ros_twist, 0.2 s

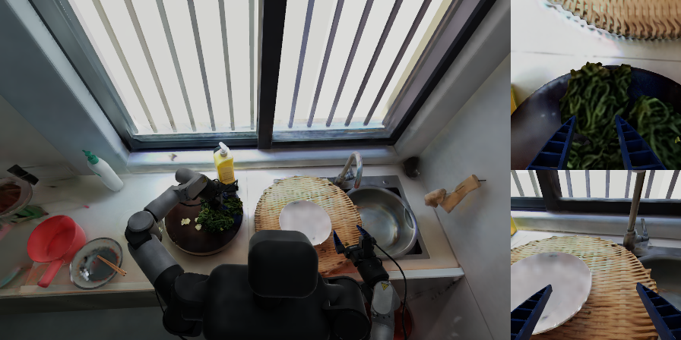R 313 -355 149, 93 24 -28, 25 -97 -1, 102. L 459 175 91, 7 -40 -91, -99 -16 0, 46. Camera -99 30 1244, 55 1 -84, 2 -100 1

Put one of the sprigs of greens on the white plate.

right_twist: {linear: {x: 0.000, y: 0.000, z: 0.000}, angular: {x: 0.00, y: 0.00, z: 0.00}}
right_gripper: {position: 0.102}
left_twist: {linear: {x: 0.000, y: -0.026, z: -0.054}, angular: {x: 0.00, y: 0.00, z: 0.00}}
left_gripper: {position: 0.041}
